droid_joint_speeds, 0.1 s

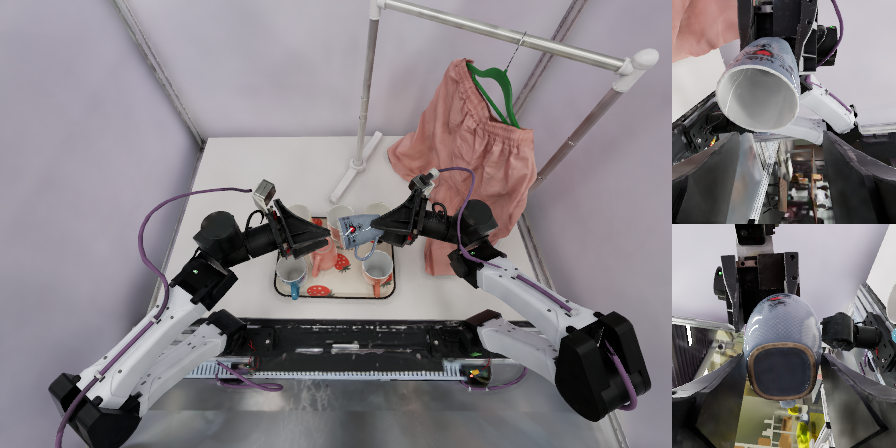R joints 23 61 28 40 -52 87, 197 -51 297, 25 97 8, 15 4 -99, 56. L joints -32 41 35 3 33 -75, 163 62 319, 42 -91 -5, -17 -14 98, 60. Camera -112 16 856, 49 3 -87, 1 -100 -3

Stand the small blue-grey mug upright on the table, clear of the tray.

[0.00, 0.00, 0.00, -0.01, 0.00, 0.00, 0.81, 0.00, 0.00, -0.01, 0.04, 0.01, -0.01, 0.28]
